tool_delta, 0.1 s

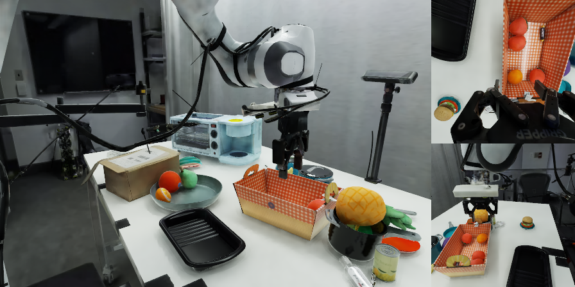R 187 252 652, 2 100 2, 68 -3 73, 74. Camera 421, -1 25 97, 100 2 0

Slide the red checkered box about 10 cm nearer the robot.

R525483510498500501499
